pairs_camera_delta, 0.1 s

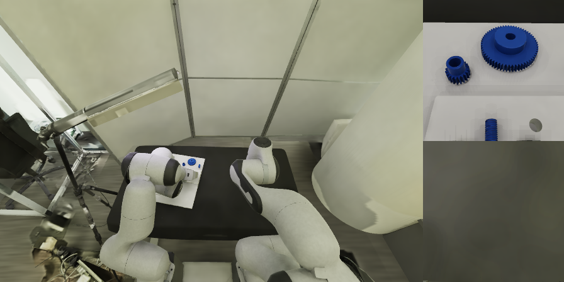R 198 186 910, 0 65 76, 100 -4 3, 78. L -184 217 1247, 11 12 99, 98 13 -13, 26. Camera 1116, 0 -66 -75

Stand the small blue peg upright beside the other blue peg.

R: grip=+1 | L: position x=-1 y=+0 z=+0 rotation rx=-0.1 ry=-0.1 rz=+0.4 grip=-1
